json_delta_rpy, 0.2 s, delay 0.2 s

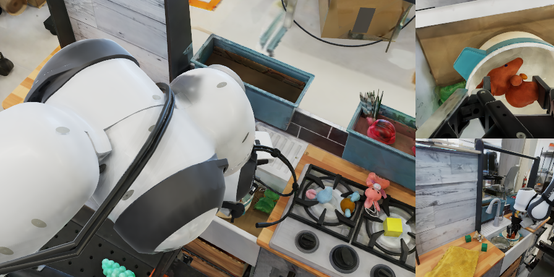R 591 -85 -37, 7 -1 -100, 10 100 -1, 53. Camera 138 -318 949, 46 30 -83, 54 -84 0

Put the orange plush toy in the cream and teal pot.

{"arm": {"position": {"x": 0.1, "y": -0.9, "z": -0.1}, "rotation": {"roll": 0.0, "pitch": 0.0, "yaw": -0.1}, "grip": 0.16}}
